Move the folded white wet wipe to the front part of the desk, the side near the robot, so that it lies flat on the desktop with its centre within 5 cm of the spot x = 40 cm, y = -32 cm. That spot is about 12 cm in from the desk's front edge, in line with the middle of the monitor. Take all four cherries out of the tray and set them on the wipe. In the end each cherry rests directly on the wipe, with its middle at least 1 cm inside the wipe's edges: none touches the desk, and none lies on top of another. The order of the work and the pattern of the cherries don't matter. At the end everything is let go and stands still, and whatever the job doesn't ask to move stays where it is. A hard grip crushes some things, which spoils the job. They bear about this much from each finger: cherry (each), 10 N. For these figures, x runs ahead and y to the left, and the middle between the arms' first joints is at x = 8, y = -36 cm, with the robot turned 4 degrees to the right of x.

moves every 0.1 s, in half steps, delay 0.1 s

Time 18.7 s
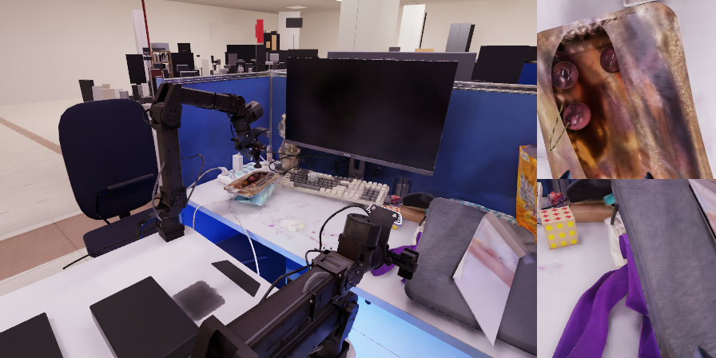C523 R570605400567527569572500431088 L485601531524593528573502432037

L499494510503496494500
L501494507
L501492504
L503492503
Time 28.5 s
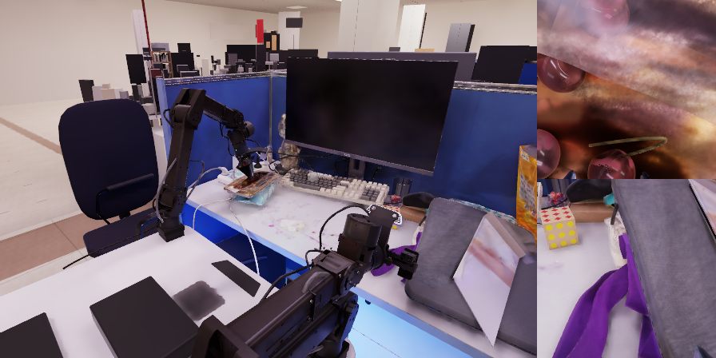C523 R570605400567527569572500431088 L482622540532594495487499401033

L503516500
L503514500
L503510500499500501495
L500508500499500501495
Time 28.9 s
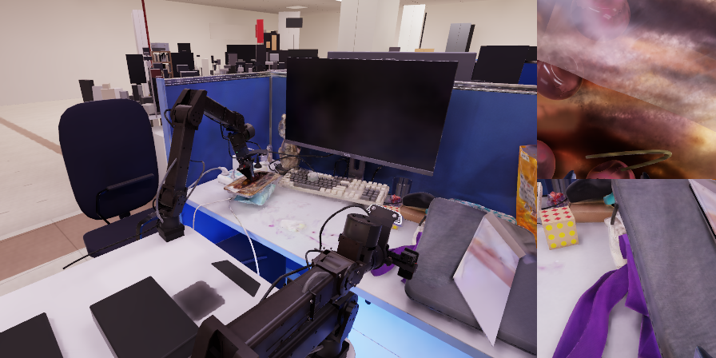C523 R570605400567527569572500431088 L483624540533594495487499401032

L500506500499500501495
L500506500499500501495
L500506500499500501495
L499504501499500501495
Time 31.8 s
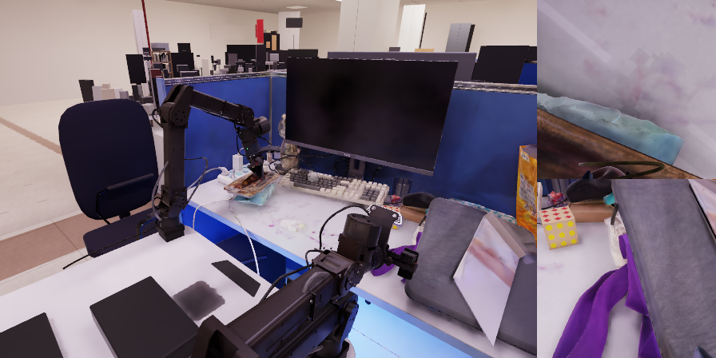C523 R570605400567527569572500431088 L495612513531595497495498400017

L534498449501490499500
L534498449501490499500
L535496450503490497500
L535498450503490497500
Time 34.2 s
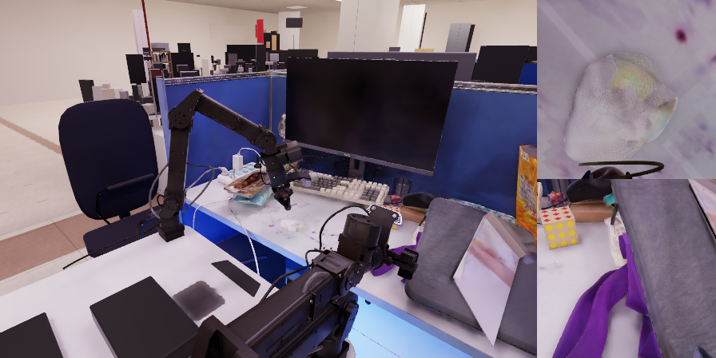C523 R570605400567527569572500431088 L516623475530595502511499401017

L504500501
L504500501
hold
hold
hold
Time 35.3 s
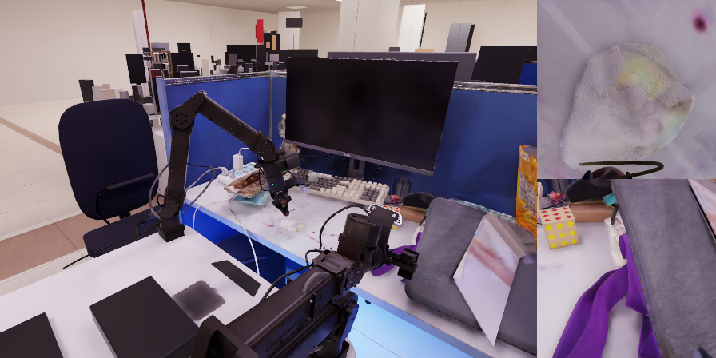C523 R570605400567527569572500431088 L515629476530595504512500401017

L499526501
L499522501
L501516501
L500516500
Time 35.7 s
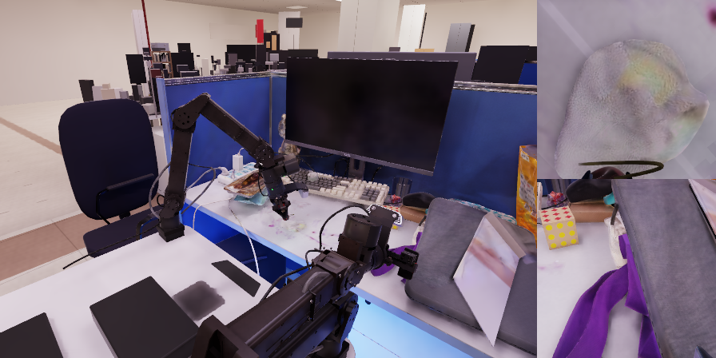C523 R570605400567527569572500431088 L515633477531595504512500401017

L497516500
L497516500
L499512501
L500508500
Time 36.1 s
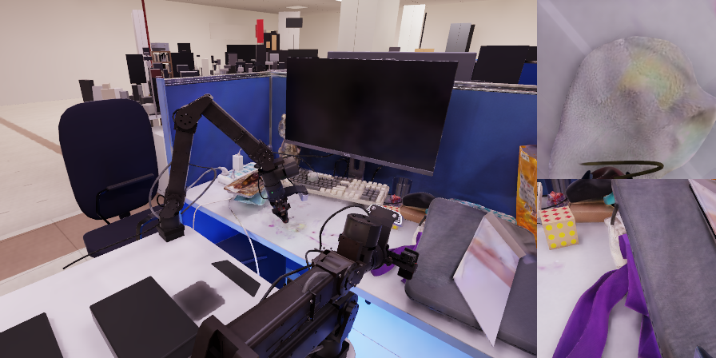C523 R570605400567527569572500431088 L515636477531595504512500401017

hold
hold
hold
hold
L499502499500500500522
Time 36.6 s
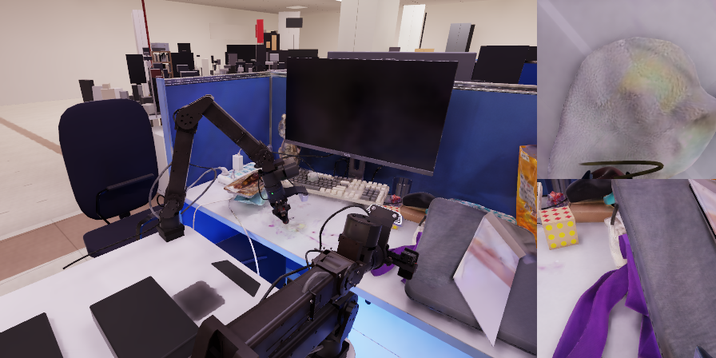C523 R570605400567527569572500431088 L515637477531595504512500401017

L499500499500500500522
L499500499500500500513
hold
hold
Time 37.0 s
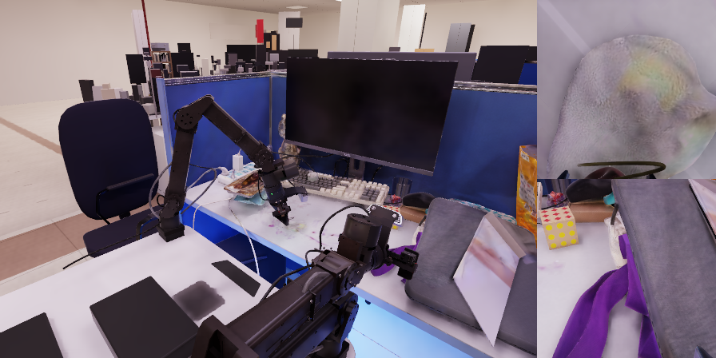C523 R570605400567527569572500431088 L515637477531595504512500401038

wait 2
L500470503
L500442506
L496420524500510500500
L489416540500520500500
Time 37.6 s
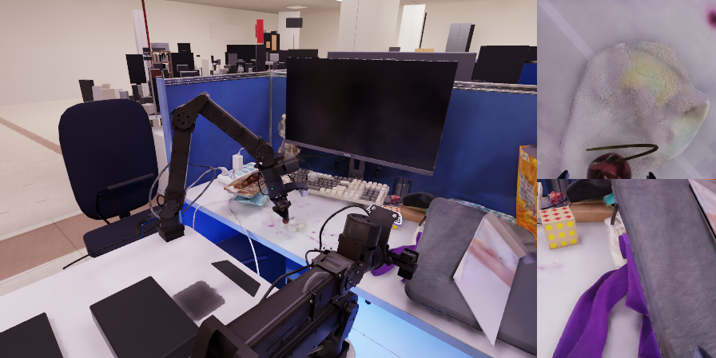C523 R570605400567527569572500431088 L515630477532595503511500401039

L480436551500524503500
L479454552500526503500
L479470552500526503500
L482476555499524501500
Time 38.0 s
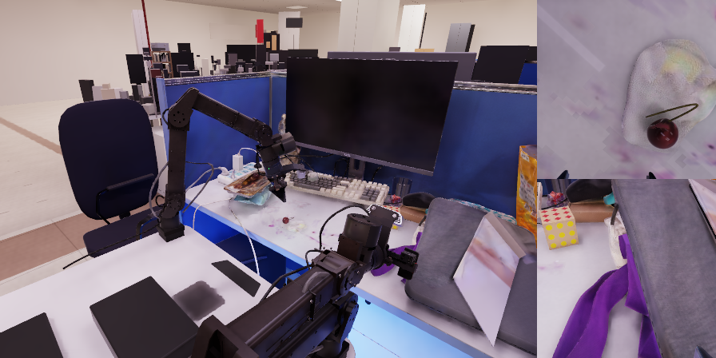C523 R570605400567527569572500431088 L513619488532595499499500400039

L483480557500524500500
L483486557499524501500
L482492558499526501500
L483494559499526501500
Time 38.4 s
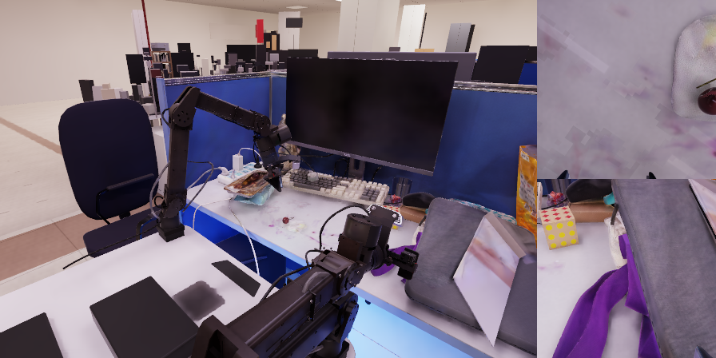C523 R570605400567527569572500431088 L510615500531595495486500401039

L483496562499526501500
L482496564497528500500
L480500565497528500500
L479502567497528500500
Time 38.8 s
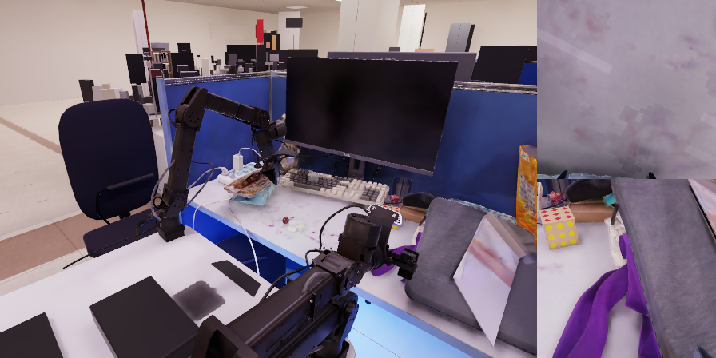C523 R570605400567527569572500431088 L507615513530595491472499404039

L485502541497522500500
L486502540497522500500
L487500547497524500500
L483502551497520500500
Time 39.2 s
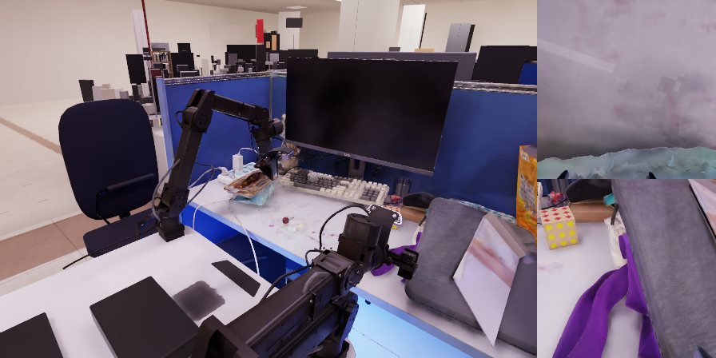C523 R570605400567527569572500431088 L505615523529595486459499409039

L482502541497518500500
L489500528496516499500
L492500523496514499500
L492500520496512499500
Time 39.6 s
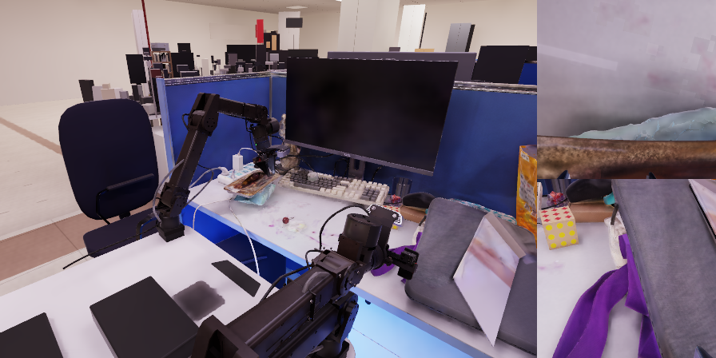C523 R570605400567527569572500431088 L502616533527595484451500413039

L493498516496510499500
L494498511496508501500
L496498507496506501500
L494500506497506500500
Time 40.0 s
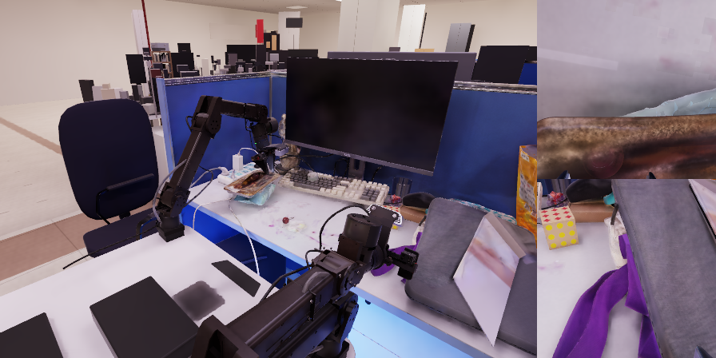C523 R570605400567527569572500431088 L502616537526595482446499416039

L493500510496506499500
L494500508496504499500
L494500503
L497498497
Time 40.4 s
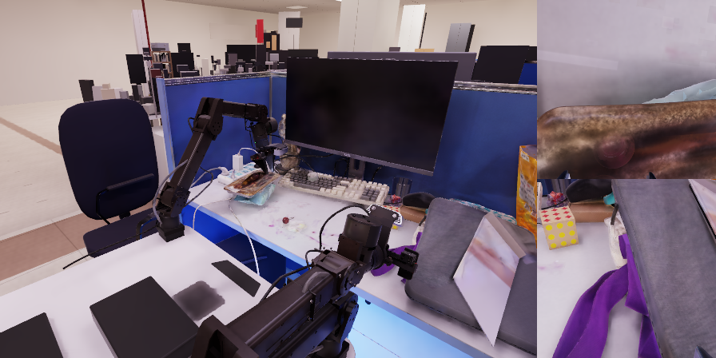C523 R570605400567527569572500431088 L501616539526595482444499417039

L500498494
L500498494
L500498494
L500498494
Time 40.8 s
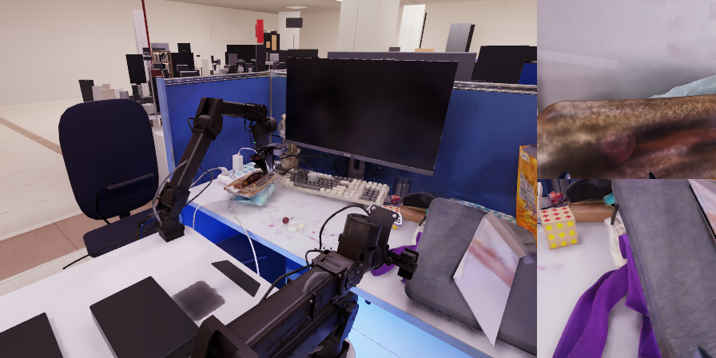C523 R570605400567527569572500431088 L501616540526595481444499417039

L500500494
L500500497
hold
hold
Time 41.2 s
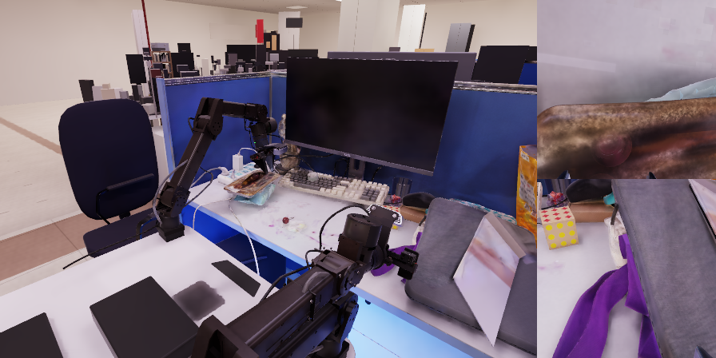C523 R570605400567527569572500431088 L501616539526594480444498417039

L501514499
L504526499
L507530499
L508524500
L508520500
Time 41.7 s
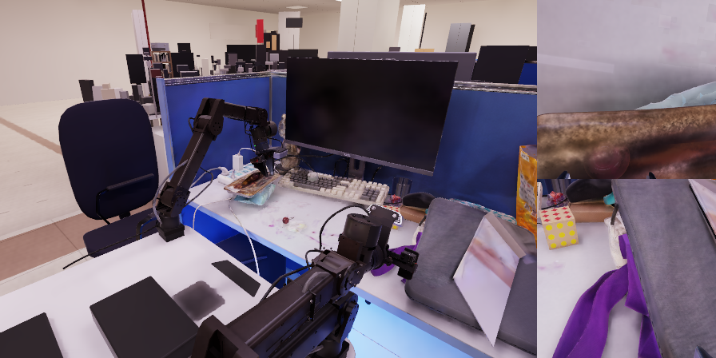C523 R570605400567527569572500431088 L501620538526594479443498418039

L506516500
L506516500
L507516499
L506516497
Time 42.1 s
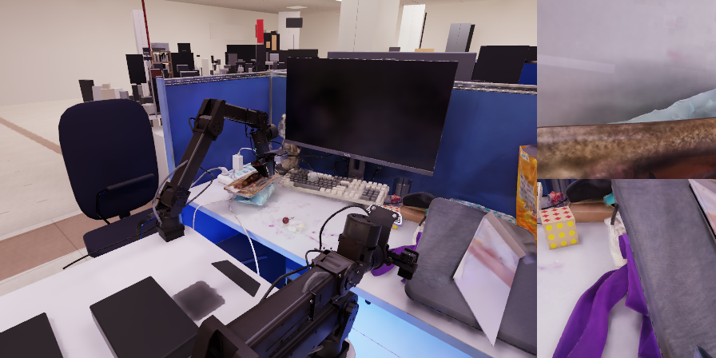C523 R570605400567527569572500431088 L502623538526594480443498418039

L504512499
L503506500501500501495
L503502500501500501495
L501502501501500501495
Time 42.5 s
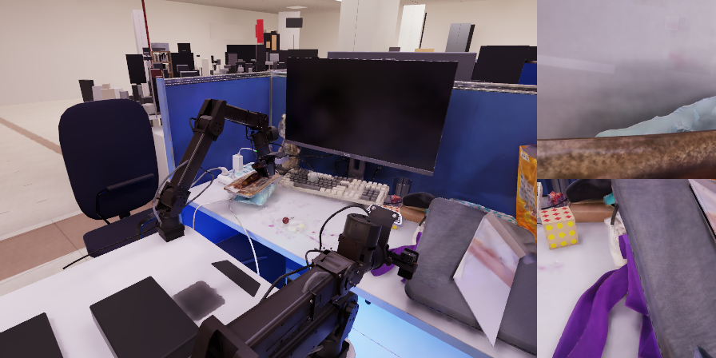C523 R570605400567527569572500431088 L502625538526594479443498418036

L501502501501500501495
L500502503501498501495
L500500503501498501495
L500500503501500501495
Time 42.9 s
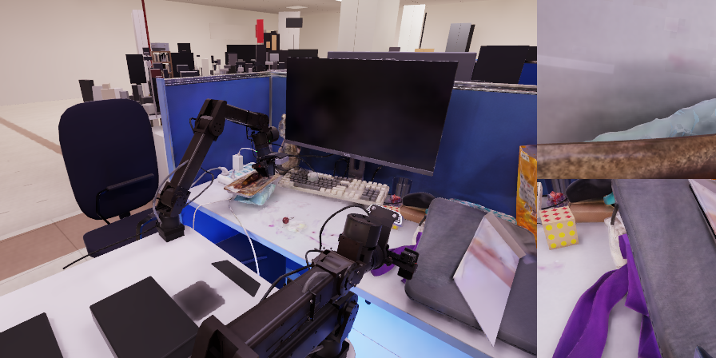C523 R570605400567527569572500431088 L502625538526594479443498418029

L501500501500500500495
L500500500500500500495
L499500499500500500495
L499500499500500500495
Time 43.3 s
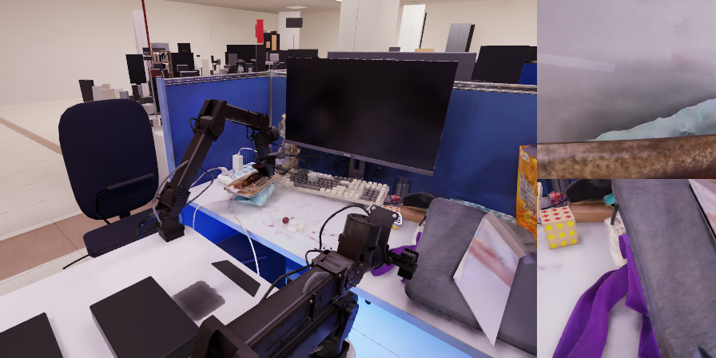C523 R570605400567527569572500431088 L502625538526595480443498418022

L500500500500500500495
L500498500500500500495
L500498500500500500495
L500500500500500500495
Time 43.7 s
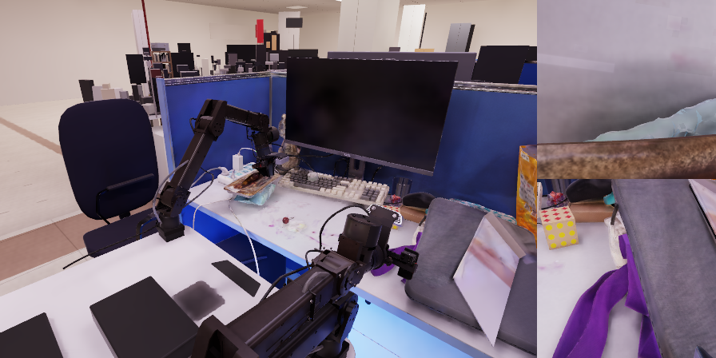C523 R570605400567527569572500431088 L502625538526595480443498418018

L500500500500500500495
L500500500500500500508
hold
hold
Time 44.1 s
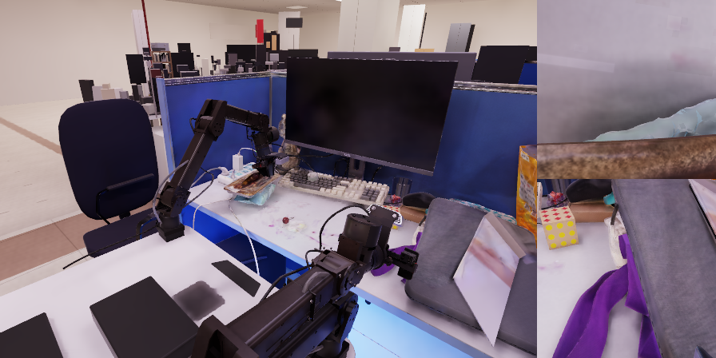C523 R570605400567527569572500431088 L502625538526595480443498418018

hold
L496480501
L492460506
L496440484500502500500
L500428458501504501500
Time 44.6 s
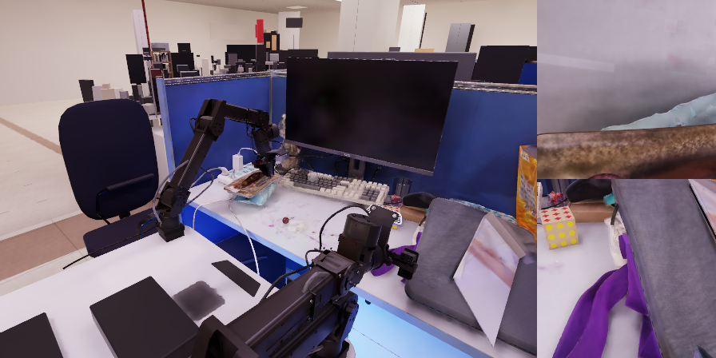C523 R570605400567527569572500431088 L502621538525595480443498418018

L510448436503506503500
L521474428503508503500
L518498442503506503500
L520500446503504503500
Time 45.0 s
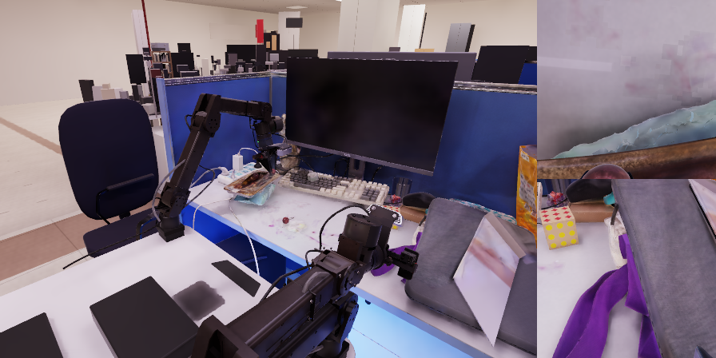C523 R570605400567527569572500431088 L504613526523595480439498421018

L523496441504504501500
L518496450
L520496449503504500500
L520498443504504501500
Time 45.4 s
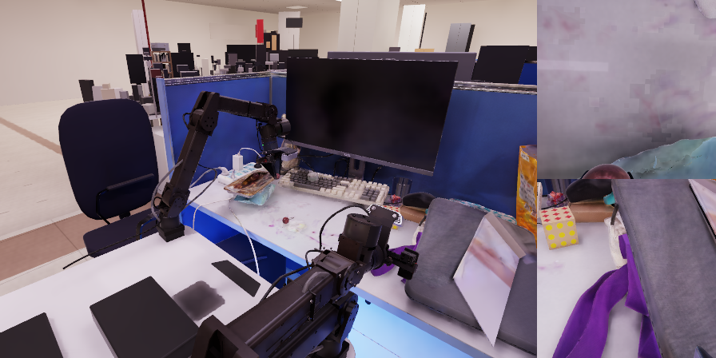C523 R570605400567527569572500431088 L508613515520596480436498423018

L517496455
L521496450503502500500
L521498445504502501500
L515498456
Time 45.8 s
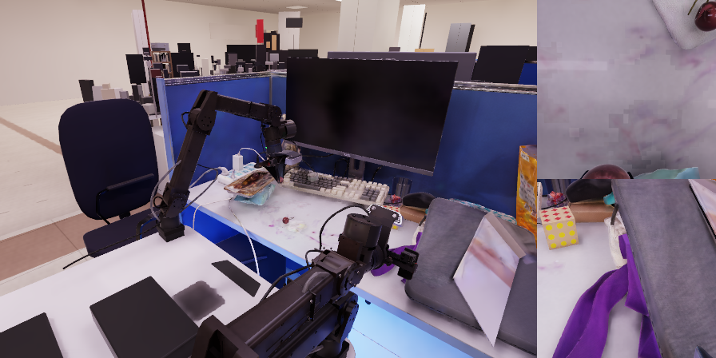C523 R570605400567527569572500431088 L511612505518597481434498425018

L518500453503504500500
L520504449504504501500
L517502458
L518504453503504500500
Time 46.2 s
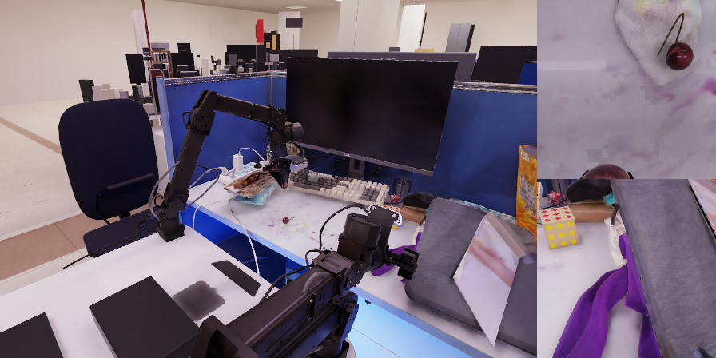C523 R570605400567527569572500431088 L515613494516597482431498428018

L520506449504502501500
L517506458
L517510455501502501500
L518518450503504503500
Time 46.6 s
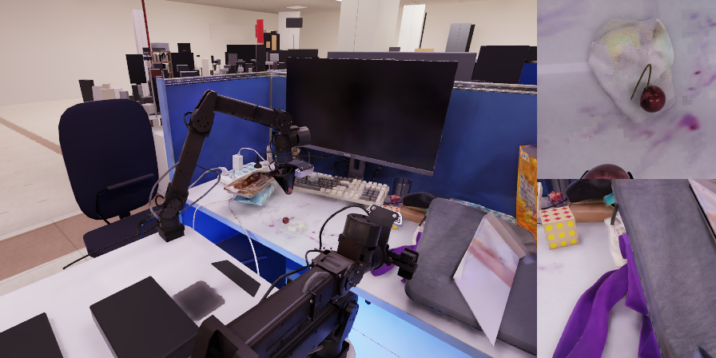C523 R570605400567527569572500431088 L517614485514598483429498430018

L517516458
L517528458501504501500
L520538455504502501500
L518538456504504501500
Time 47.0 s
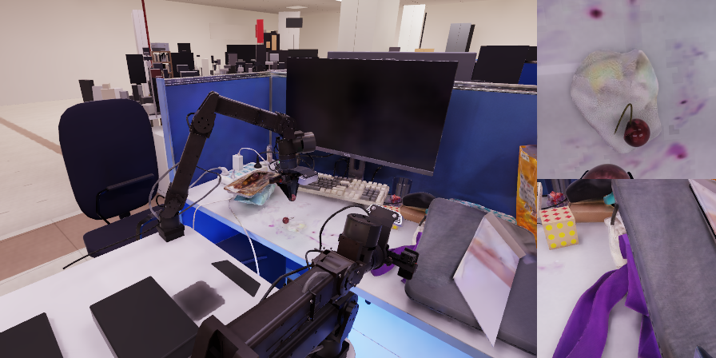C523 R570605400567527569572500431088 L520617477512598484426498432018

L516544465
L513550479
L511554483
L511544483
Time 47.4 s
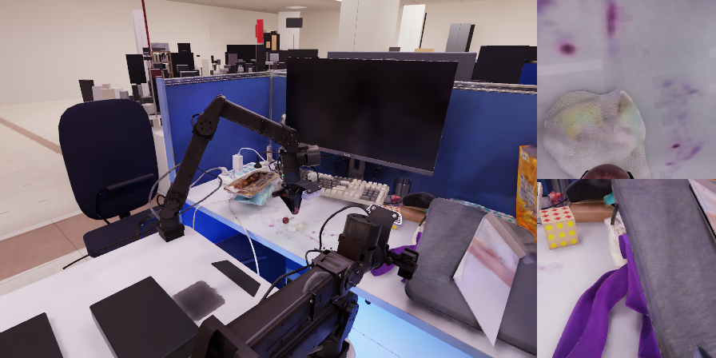C523 R570605400567527569572500431088 L522626470511598485425498434018

L510526490
L507522499
L503524500
L501526501
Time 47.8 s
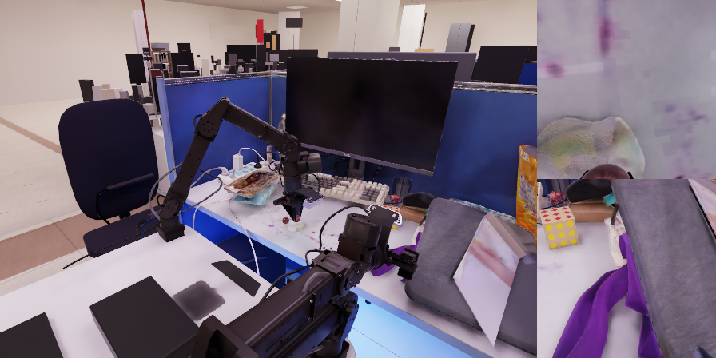C523 R570605400567527569572500431088 L523631468511598485425499434018

L503522500
L504520501
L501520501
L501520501
